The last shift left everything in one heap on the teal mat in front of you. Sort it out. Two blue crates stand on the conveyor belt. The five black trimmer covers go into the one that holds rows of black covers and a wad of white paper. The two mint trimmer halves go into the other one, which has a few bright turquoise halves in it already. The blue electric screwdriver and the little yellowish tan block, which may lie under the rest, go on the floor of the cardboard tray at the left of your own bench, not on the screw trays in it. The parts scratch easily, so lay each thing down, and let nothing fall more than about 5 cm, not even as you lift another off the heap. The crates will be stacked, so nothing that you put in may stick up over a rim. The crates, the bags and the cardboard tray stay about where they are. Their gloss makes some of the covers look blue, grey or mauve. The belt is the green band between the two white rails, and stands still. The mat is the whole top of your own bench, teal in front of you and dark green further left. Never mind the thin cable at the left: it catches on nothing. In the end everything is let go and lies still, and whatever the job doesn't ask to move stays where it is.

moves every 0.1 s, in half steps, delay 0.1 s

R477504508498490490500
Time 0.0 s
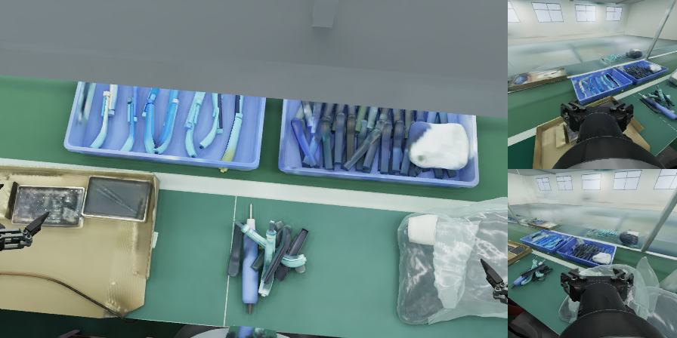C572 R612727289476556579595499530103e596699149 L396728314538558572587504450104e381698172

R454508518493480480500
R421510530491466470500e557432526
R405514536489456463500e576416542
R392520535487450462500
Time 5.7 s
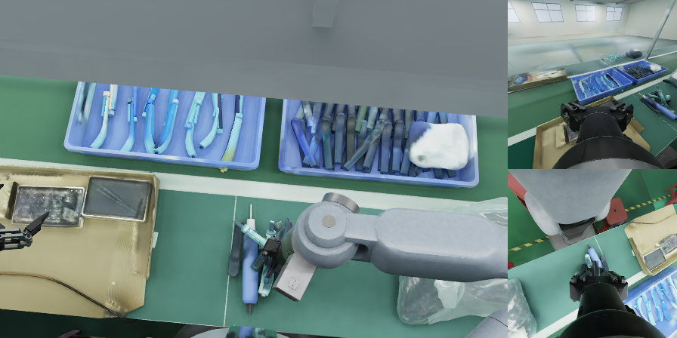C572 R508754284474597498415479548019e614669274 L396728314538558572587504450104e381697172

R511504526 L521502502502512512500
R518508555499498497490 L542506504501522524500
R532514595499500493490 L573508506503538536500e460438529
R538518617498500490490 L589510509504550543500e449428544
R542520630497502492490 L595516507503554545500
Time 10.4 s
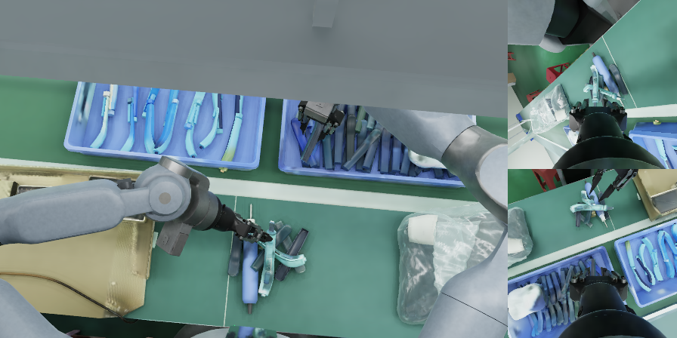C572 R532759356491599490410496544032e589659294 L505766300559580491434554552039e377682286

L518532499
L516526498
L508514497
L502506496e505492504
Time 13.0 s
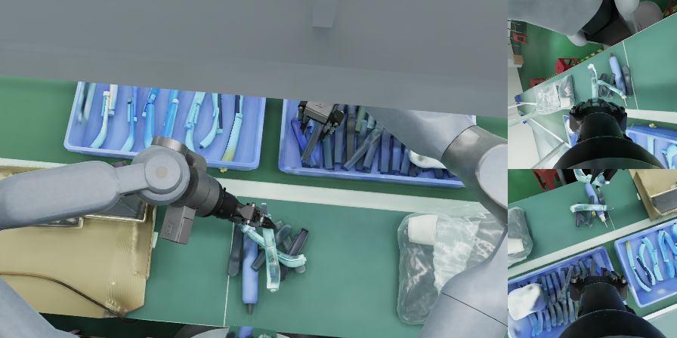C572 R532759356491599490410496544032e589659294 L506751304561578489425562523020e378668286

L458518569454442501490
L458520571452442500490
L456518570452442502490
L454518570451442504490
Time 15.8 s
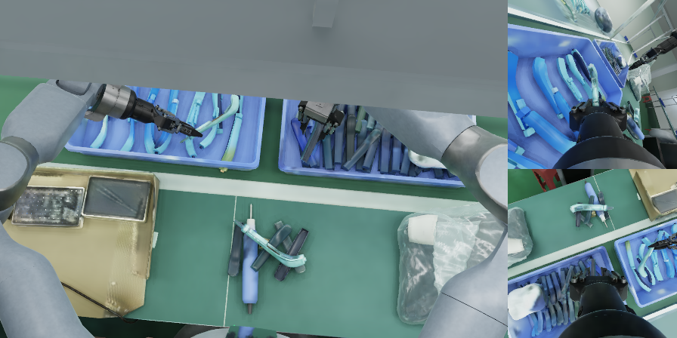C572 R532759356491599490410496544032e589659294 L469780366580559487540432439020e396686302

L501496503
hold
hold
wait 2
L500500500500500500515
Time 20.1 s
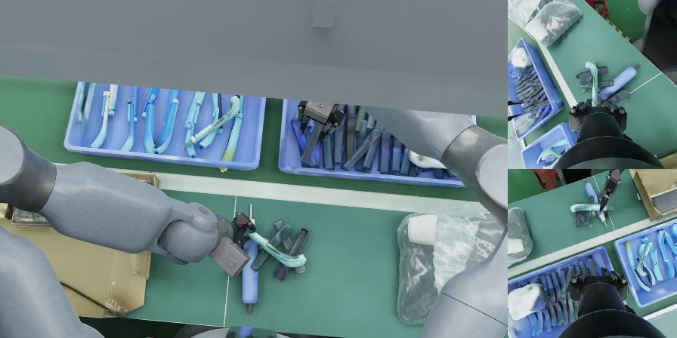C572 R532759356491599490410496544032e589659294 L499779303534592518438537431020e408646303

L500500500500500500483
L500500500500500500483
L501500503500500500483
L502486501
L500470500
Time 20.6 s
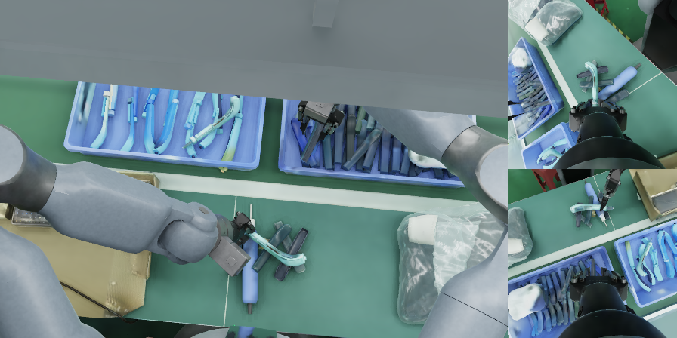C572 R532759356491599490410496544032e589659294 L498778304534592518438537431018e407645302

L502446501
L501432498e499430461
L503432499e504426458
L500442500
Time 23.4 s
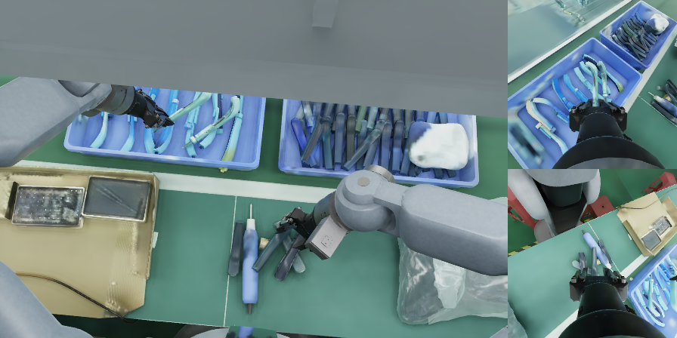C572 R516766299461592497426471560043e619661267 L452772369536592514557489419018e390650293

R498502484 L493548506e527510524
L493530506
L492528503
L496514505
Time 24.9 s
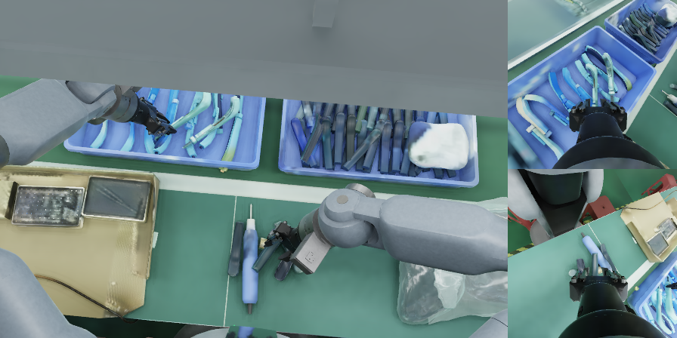C572 R509778295460592496425470559038e614666274 L451782371536592514558490419031e394653297

R486540496 L499444497e504456486
R495518502 L503414503
R500506500 L501408498
R501500503500500500463 L501420498
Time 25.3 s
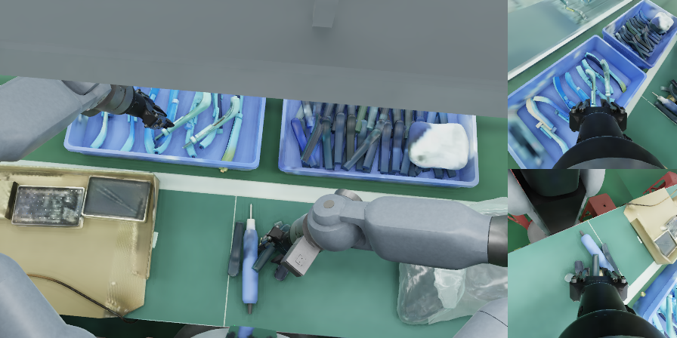C572 R506784294461592496425471559037e611670279 L451770371536592514558489420032e394646295

R501500503500500500463 L499440497
R501484503500500500475 L500472496e518468494
R499468502500500500480 L498492499e526474504
R497440501502498501480 L497502497
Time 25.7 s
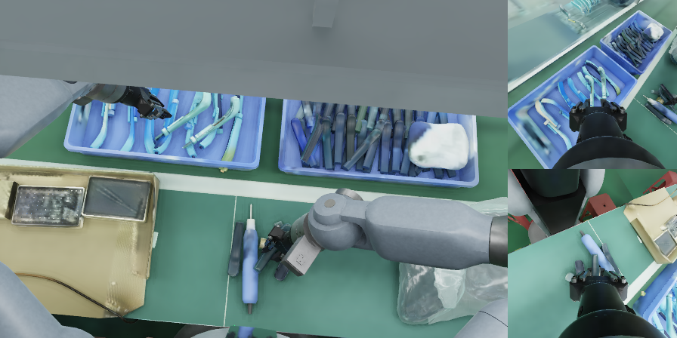C572 R507783294461592495425471560021e611669278 L452760371537592514558489420032e394639291

R498422499502498501480 L496502498
R497424503
R497436503 Le520484504
R498464499 Le520484504
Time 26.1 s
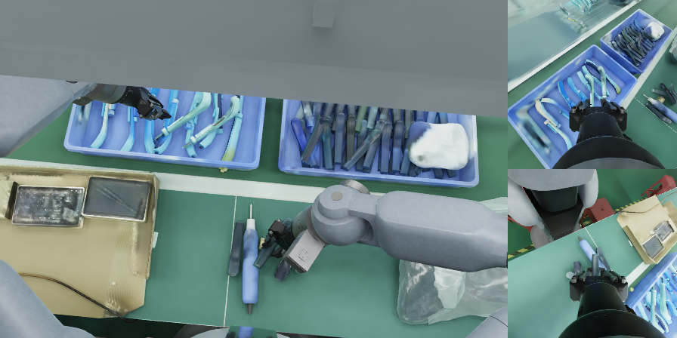C572 R507769295461592496425471559021e613663274 L452760370536592514558489420032e396637291

R497486501
hold
hold
hold
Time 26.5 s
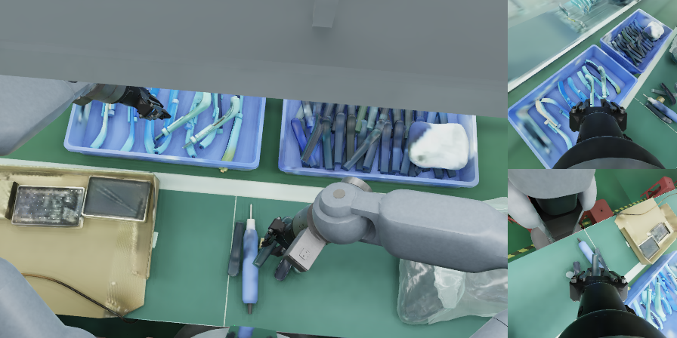C572 R506766295460592496425470559021e614662273 L451760370536592514558490419032e398636292

hold
hold
hold
hold
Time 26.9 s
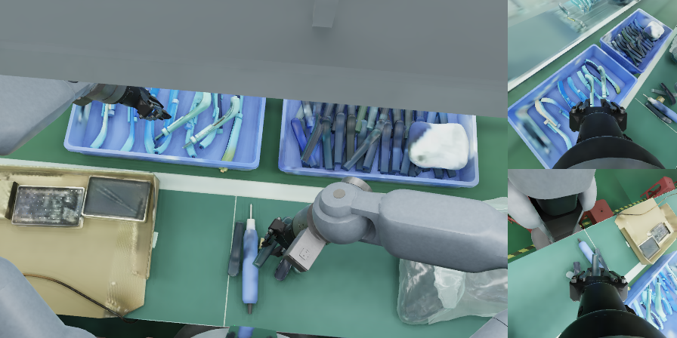C572 R506766295460592496425470559021e614661274 L451760370536592514558489419032e399635292

R516500524497502497490 L516502476501508503500
R533500551494504493490 L534504454504516506500
R553500591493506491490 L560508423504526510500
R565498609492506488490 L573510402505532513500
R572498625495510487490 L583510389504536512505
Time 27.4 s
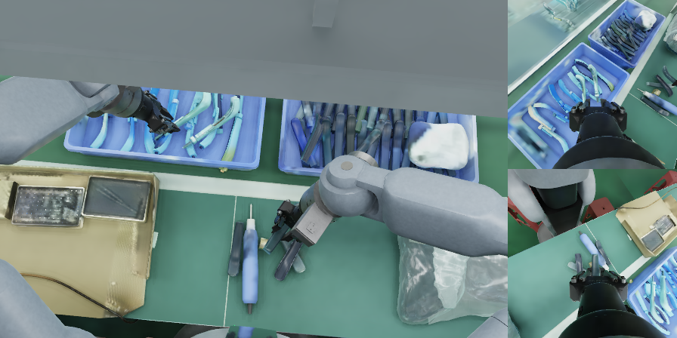C572 R514766305465593491424478561021e612660275 L459761360532594513548496412032e401631290

R572500625495510487490 L582512387504536512505
R573500621493508486490 L583512389504536510506
R575502622491508485490 L581510388504538510500
R576504620491510485490 L578510389502538512500e566470508
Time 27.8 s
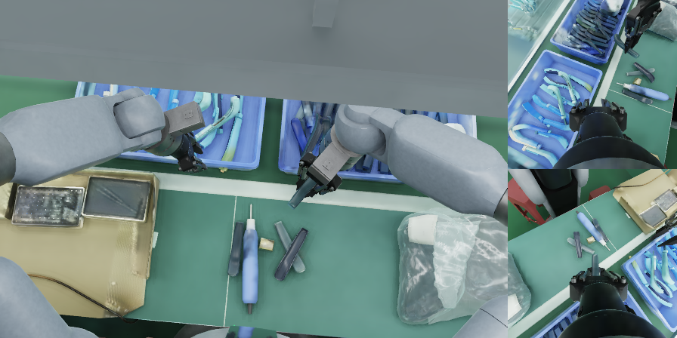C572 R528765328474596486425489565021e606659281 L475763339527596509524503403037e409625290

R576504620493510486490 L578510389502536512500e575472512
R577508618493510486490 L577510393502536512505
R577514618493510484490 L576512391502538512505
R557548586496510490490 L573512396501536509505
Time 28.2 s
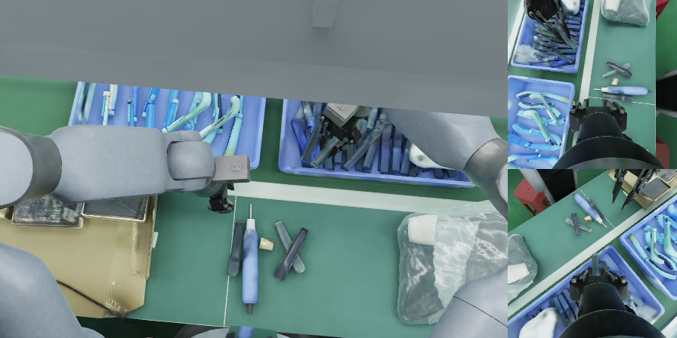C572 R542766351483597481427501568021e595662291 L491765318520598505498506400041e423620292

R536576554499508493490 L571512397499534508500
R521578517497504497490e465534522 L553508424499526508500
R507562505e475520513 L538506444500518506500e530514517
R510540502 L517504475501508503500e503516514
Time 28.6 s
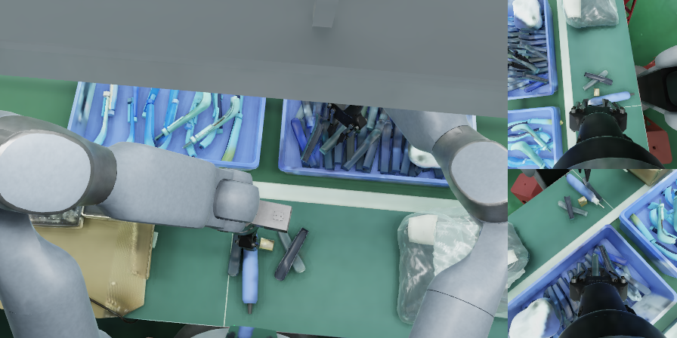C572 R547778360486597480429504570021e585670298 L503767300515599502477505403044e437619294

R507534499 L507502488
R503520499
R501510498
R503504499
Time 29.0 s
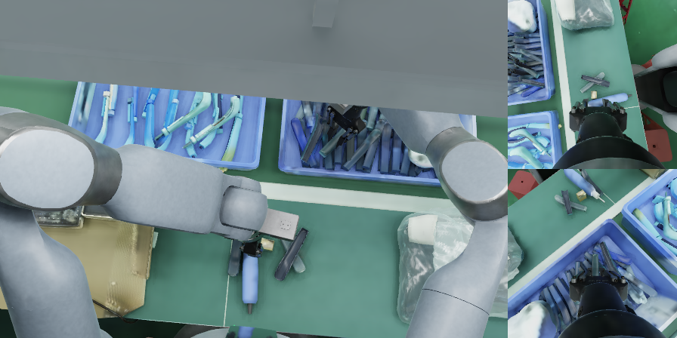C572 R548783360486597479429505571021e583673298 L505767298515599501474505403044e437620296

R504504500
R504504500
R503504499
hold
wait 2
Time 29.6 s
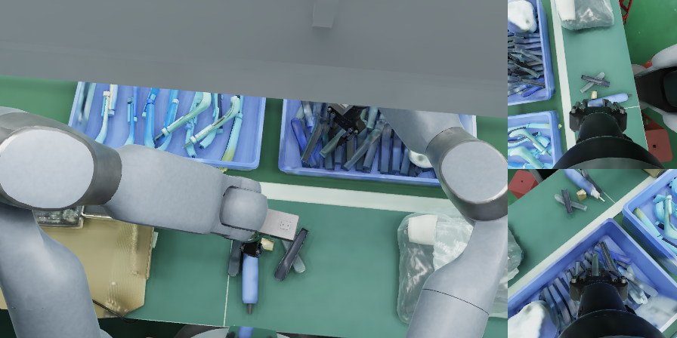C572 R548783360486597480429505571021e583673298 L505767298515599501474505403044e438621296

hold
R500500500500500500515 L506530502493498501500
R500498500500500500515 L510560506486496503500
R500498500500500500513 L512578507483494504500
L515582511488492504500e516588556
R500468500 L510562506493496501500e499572543
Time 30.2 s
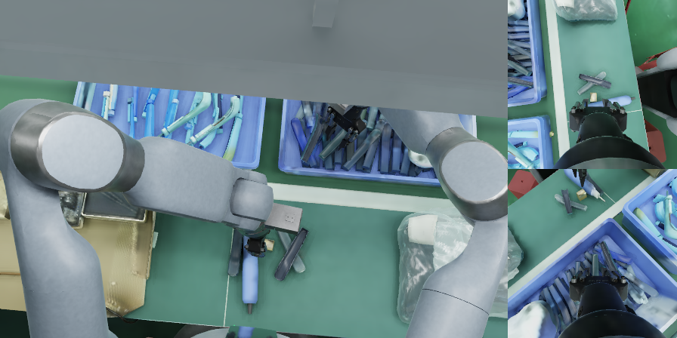C572 R548783360486597480429505571034e584672298 L507779298512599493477496403044e442630303

R500440500 L508540501
R496410505 L507524503
R495400502 L504522500
R495414502e500440489 L502514501
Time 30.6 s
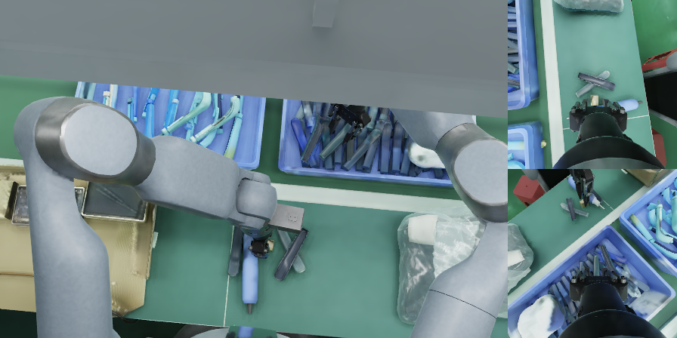C572 R549771360486597479430505571034e585666297 L508787298512599491478494403044e443640309

R495432502e494446493 L501506503e489514506
R500466500 L500500504502500501460e488510504
R498488499 L501500503500498500460
L502500501500500500467
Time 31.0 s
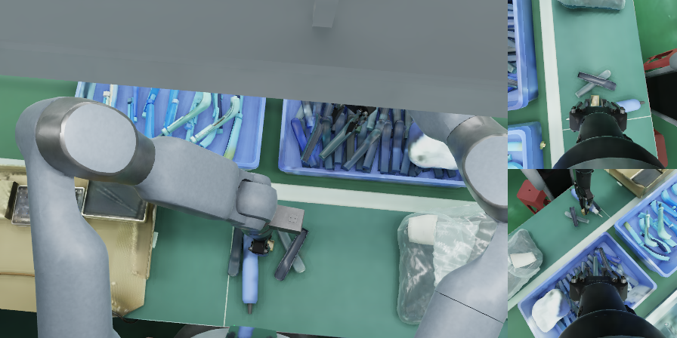C572 R549760361486597480430505571034e585658295 L508788298512599491478494403028e442642310

L500500500500500500477
L500500500500500500477
L500500500500500500477
L500480500
L500462500
L501430503
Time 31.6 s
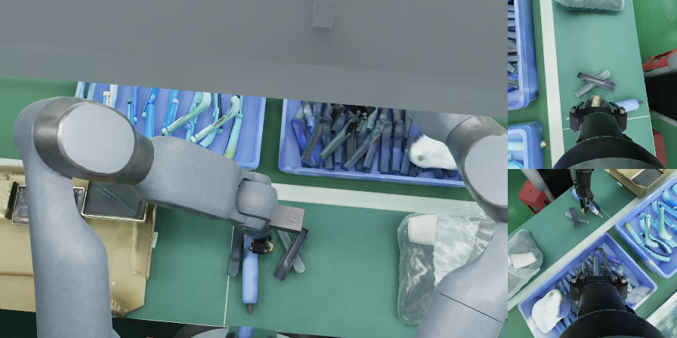C572 R548760360486597480429505571034e585658295 L508786298512599491478494403024e441640308

L500410500
Re488484502 L503412503
Re487482501 L502426501
R503498503 L500458500e499460471
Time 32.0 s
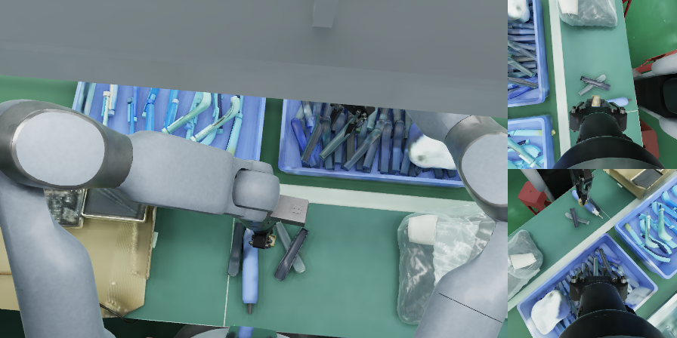C572 R548760360486597479429505571034e584657296 L508770298512599491478494403023e437629302

L500486500e506478485
L496500498
hold
hold
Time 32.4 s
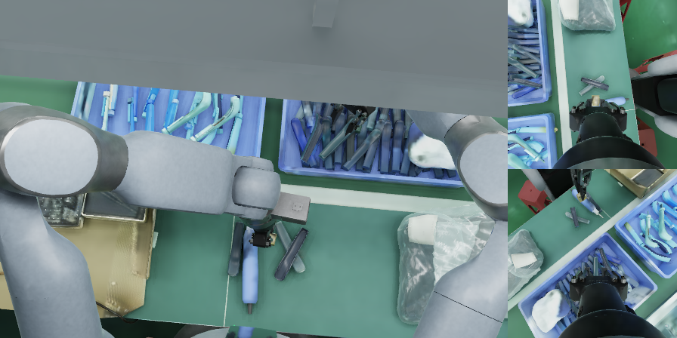C572 R548760360486597479429505571034e584656296 L508767298512599491478494403023e437625300

hold
hold
hold
hold
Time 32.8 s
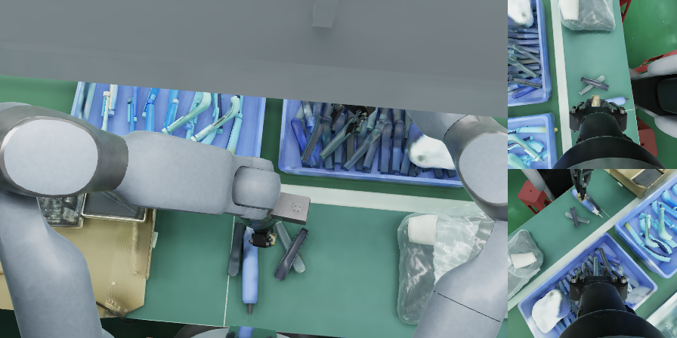C572 R548760360486597479429505571034e584656296 L508766298512599491478494403023e436625299

hold
L471500501
L444500500500498500490
R490502476502498496500 L408500499500496500490
R479506452502494494500 L387498496498496499490e427468457
R462508415503488493500 L375498494498494499490e429464447
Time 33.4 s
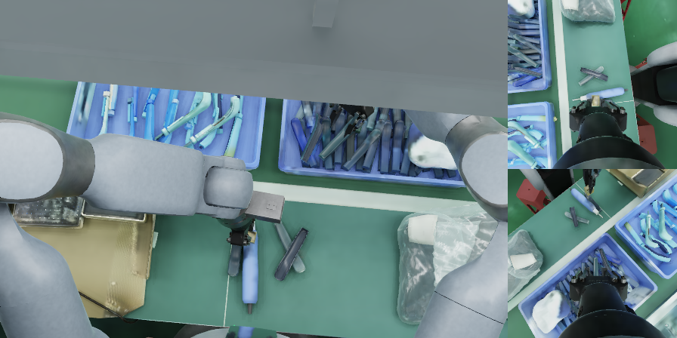C572 R547760358488597481429505570034e584653294 L495766299513599492480495402023e426623295

R451512393505486489500e510438472 L373498497
R444512379503484488505e500440474 L373498493499496502490
R447512376501482487505 L377498494497494501490
R449514377501484487506 L378498497498494499490
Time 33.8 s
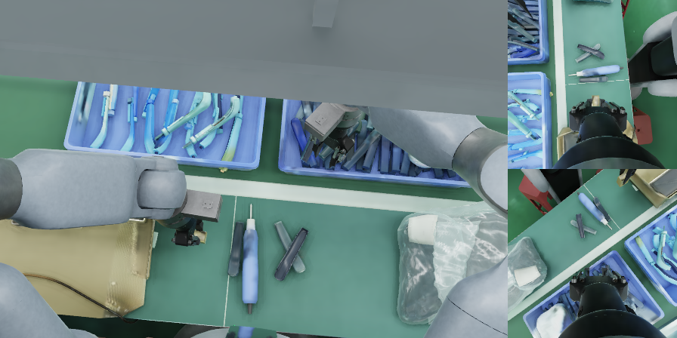C572 R537762339496599484424507565037e586642290 L468766299513599492482494402023e410618284

R446512378504484486500 L376498501500494500490
R446512378504482486500 L377498499500494500490
R446510380503482488500e475490507 L376498501500494500490e424510423
R450510386501484487500e475502513 L386514505500494500490e429522442
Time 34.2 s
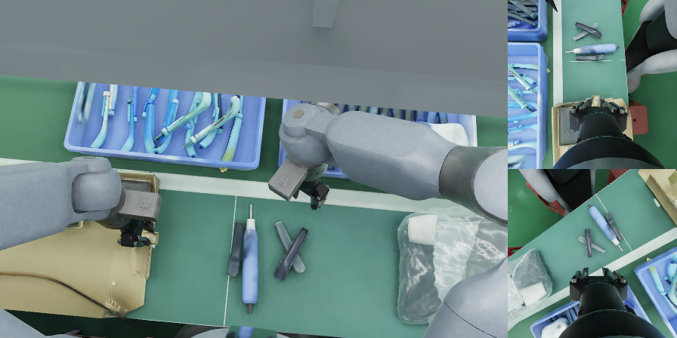C572 R527764317507599488419513558041e581636289 L443766298513599492485494401023e396617271

R451512389500486489500 L397530507501492498490
R464510414499488491500 L436560504
R477506436498490495500 L471580503
R489504469e504524510 L493572497
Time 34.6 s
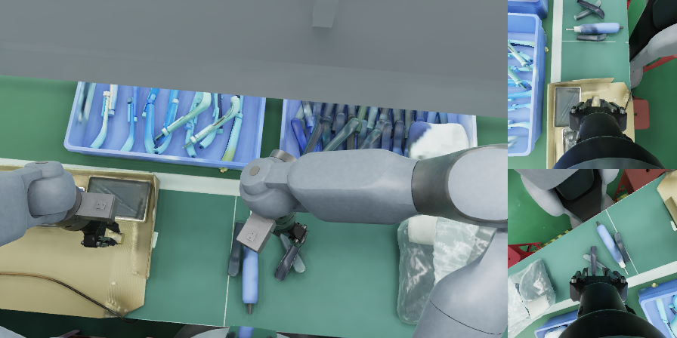C572 R518766298515598490416518551041e575636291 L426774299514599493489494401023e385623266

R495502487e518530509 L496554500
R498502495 L498536504e487534521
L497528501e486528512
L499514502
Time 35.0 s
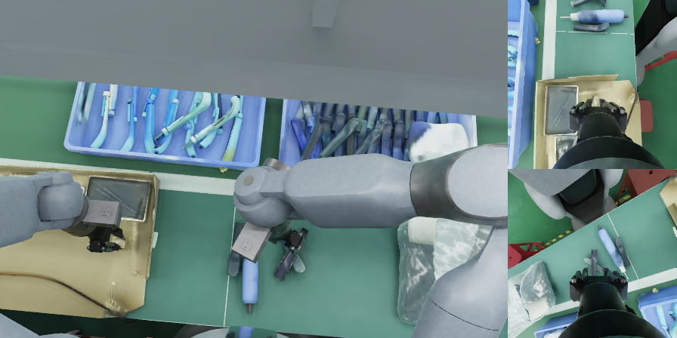C572 R517766296516598490415519550041e575639293 L426785299514599492489494401023e383631273

Re509512504 L499506502
Re509512504 L498502504
hold
hold
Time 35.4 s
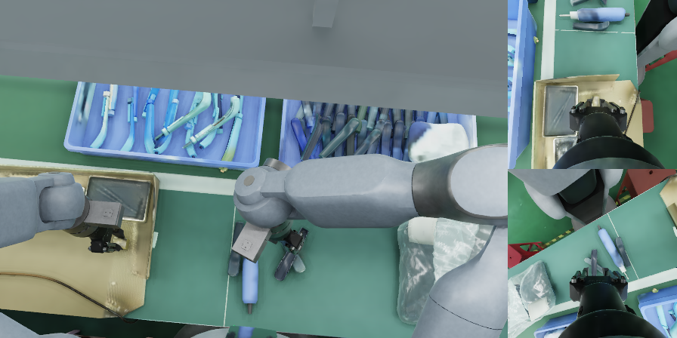C572 R517766296516598490415519550041e576640293 L426786299514599492489494401023e382633273

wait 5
R517524518 L500500500500502500515
R534548533 L500500500500500500515
R545568543 L500498500500500500513
R546576545e525560513
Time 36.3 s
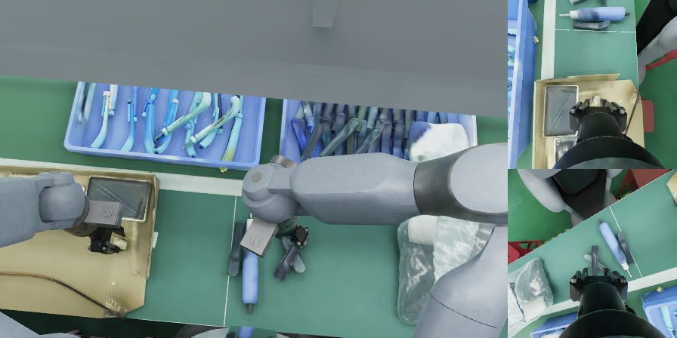C572 R521772300516598490415519549041e578644294 L425786299514599492488494401035e382632273

R532564526e523556512 L500478500
R516546502 L500458500
R503530497 L503436499
R504526500 L502426496
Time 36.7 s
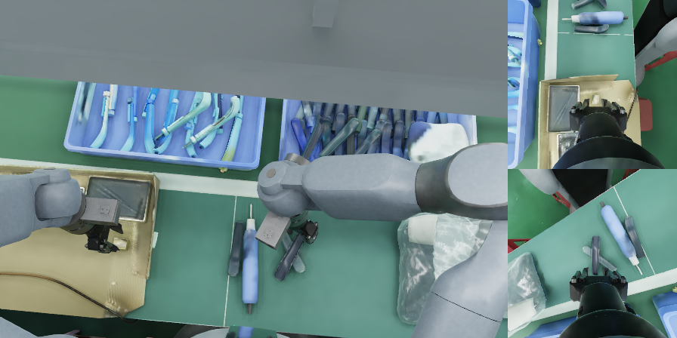C572 R527783304516598489415519549041e581653296 L425780299513599492488494401037e383628269

R504514502 L503422499
R501506503e511516500 L503424499
R500502504503500499460e513516499 L503440499e500474448
R498502499502502501460 L502454501e495486459
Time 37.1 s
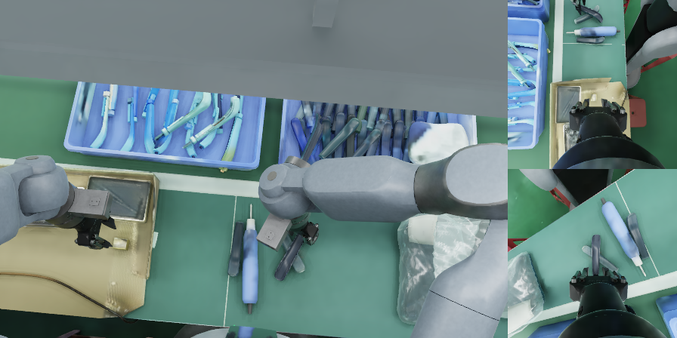C572 R527786304516598490415519549036e582655296 L425765299513599492488494401037e385619259

R498482499500500500471 L501478498
R500462500500500500482 L501494498
R498432504502500501482 L500500494
R499412502500500500482
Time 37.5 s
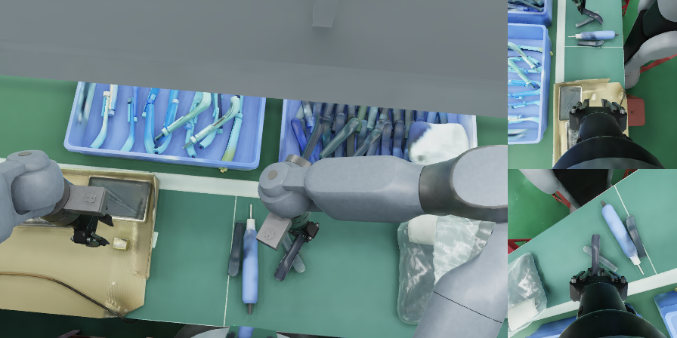C572 R527781304516598490416519550019e583653295 L425761299513599493488494401037e385618255

R497416503
R498428506
R499462502
R498486504
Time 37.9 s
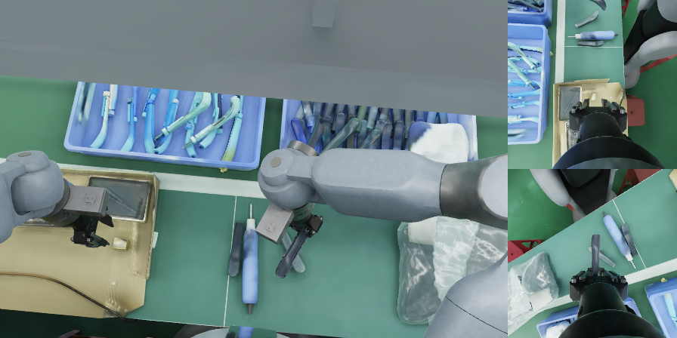C572 R527766304516598490416519550019e586645290 L425761299514599493488494401037e385618255

hold
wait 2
R519500523501504503490 L528502496504516502500
R536500549502508505490 L556506491506532500500
R561500584504512506490 L593510480506550500500
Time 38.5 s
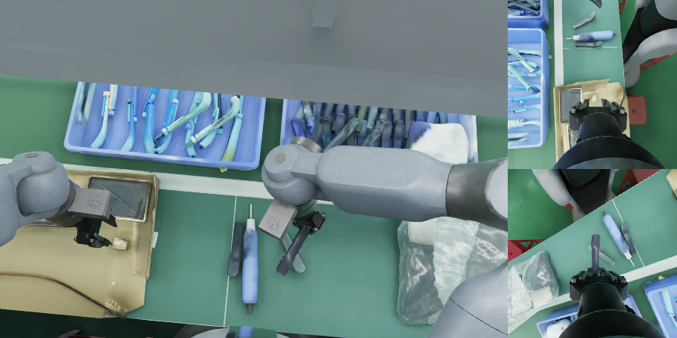C572 R529765306515598490416518551019e589644289 L429761299512599494481496402037e386617257

R570500603506514507490 L614512476508562501500
R579500613506518507490 L624512471508568501500e546508582
R579502613505518509490 L625514470508568501500e560510590
R581502613505518509490 L626514472508568501506
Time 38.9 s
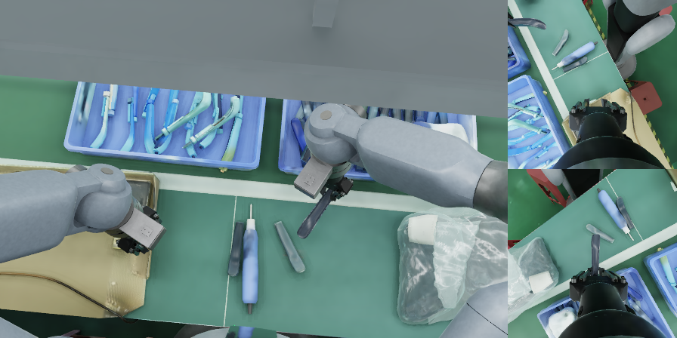C572 R543765326508599491420512558019e597647285 L450763295508600496440502420037e396617270

R583502614503518508490e508518501 L624512471507570503506
R583502614503518508490e499522508 L625512474507570505506
R584500615503520508490 L627512475505568504500e615520578
R583508612503520508490 L623512480506566502500e602534568
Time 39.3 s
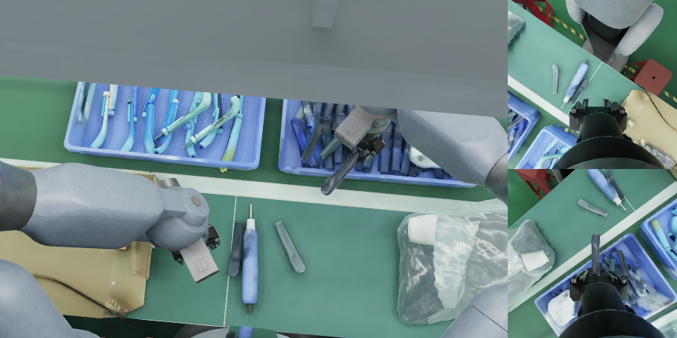C572 R558765348501600492426506567019e599652285 L475765289503600498409502459043e419617287

R583512612503518508490 L620512482504562502500
R561542582502514505490 L592508486501546503500
R541570552502510501490 L567504495502532501500e537542537
R516574519 L534502501503516499500e489548537
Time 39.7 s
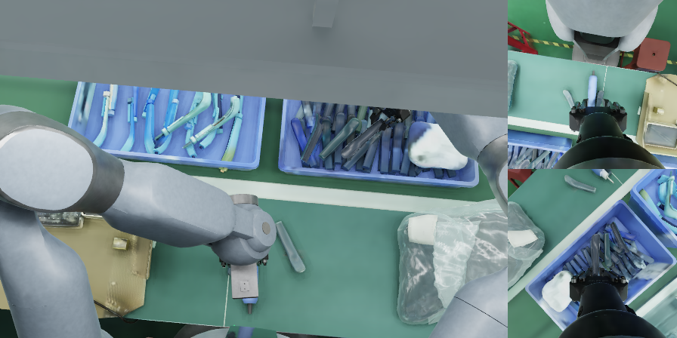C572 R571771366495600494433501574019e595661290 L494767286500600500400500498044e438622297

R508562506 L516502498
R506540502 L504500500
R504532500 Le478528517
R504516502 Le478528517
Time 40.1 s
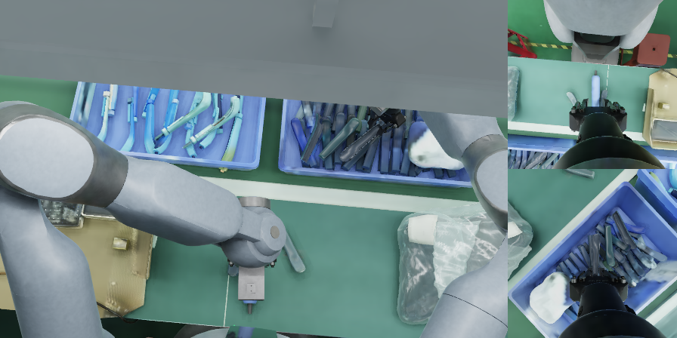C572 R573782367495600494434501575019e593668293 L497767286500600500400500503044e436627301

R502508501 L503502497
hold
hold
hold
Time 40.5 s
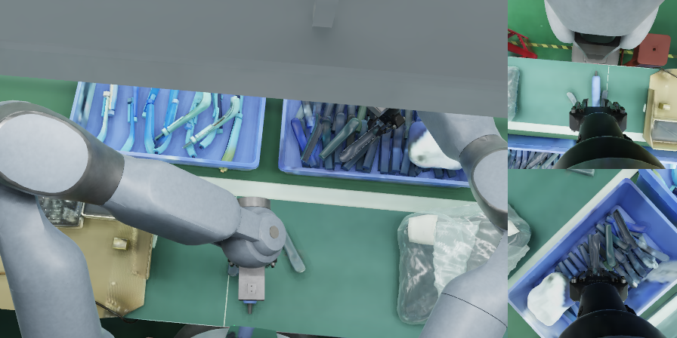C572 R573783368495600494434502575019e592669293 L497768286501600500400501502044e434630302

hold
hold
hold
hold
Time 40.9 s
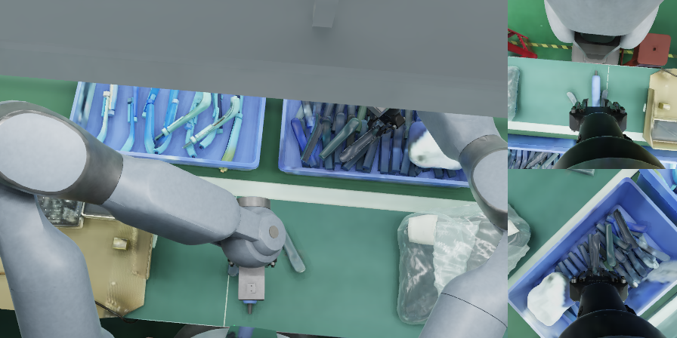C572 R573783368495600494434502575019e592669293 L497768286501600500400501502044e434631303

hold
R500500500500500500515 L497528486
R500498500500500500515 L494556472
R500498500500500500513 L489576459e517582544
L489584463e511600548
R500470500 L493566471
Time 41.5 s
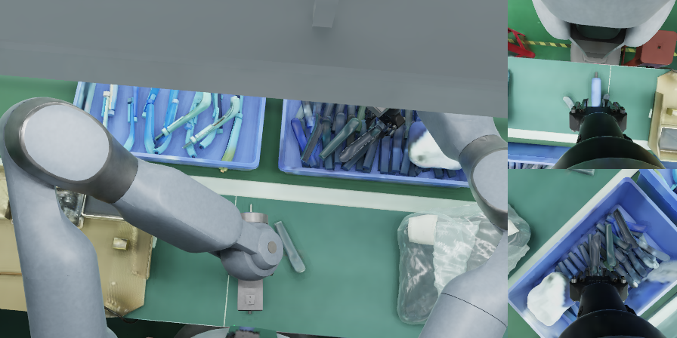C572 R573783368495600494434502575033e592668293 L497779282501600502400501502044e437640308

R500440500 L496542488
R500410504 L501528503e489548515
R498400504 L500526500e481554516
R497416503 L500514496
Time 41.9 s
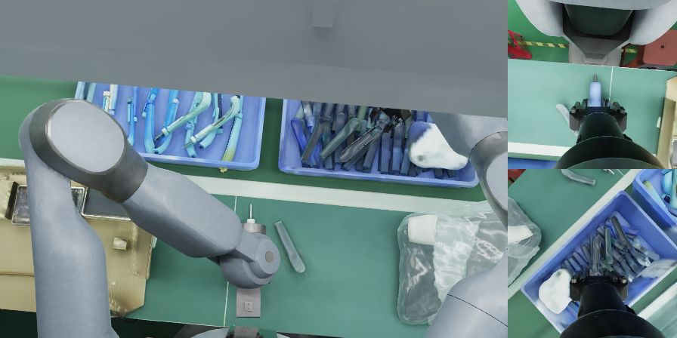C572 R573771367496600493434502575033e594663292 L496788280501600501400501503044e437651313

R497434503 L502504496
R498466499 L502500501500500500460e490516502
R500486500 L500500500500500500460e490516502
L501500498500498500466
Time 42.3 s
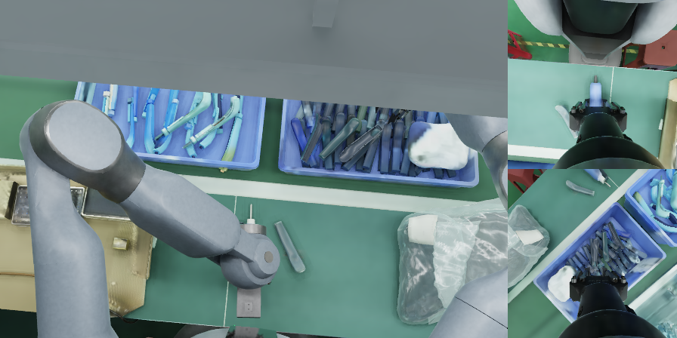C572 R573760368496600494433502575033e595657290 L496789280501600500400501503035e435656314

L499500497499498502466
L499500497499500502466
L501482498
L501462498
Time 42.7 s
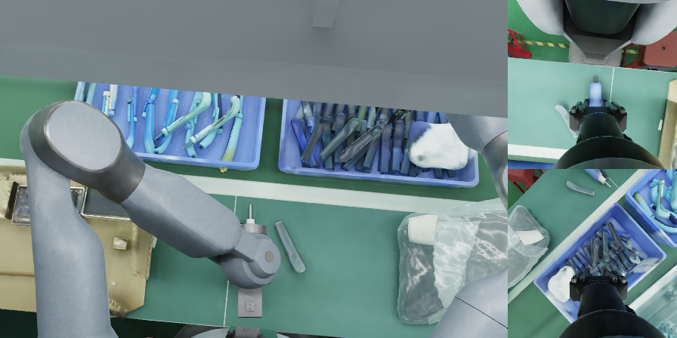C572 R573760367495600494433502575033e595657289 L496789280500600500400500502035e434656314

L503428503e456470486
L501408503e446464480
Re493486501 L504412500
Re491486501 L504426500
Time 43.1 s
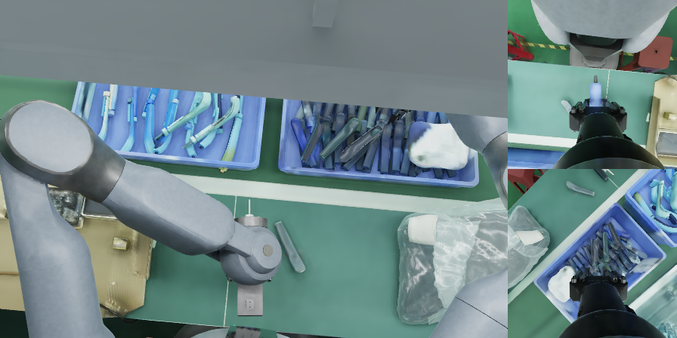C572 R573760367495600494434502575033e595657289 L496775280499600500400499501035e428651311

L502458501
L501486503
hold
hold
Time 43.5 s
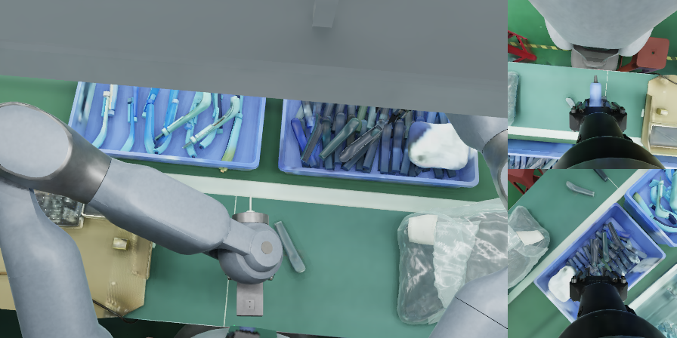C572 R573760367495600494434502575033e594656290 L496767280500600500400500502035e425646309

hold
hold
hold
hold
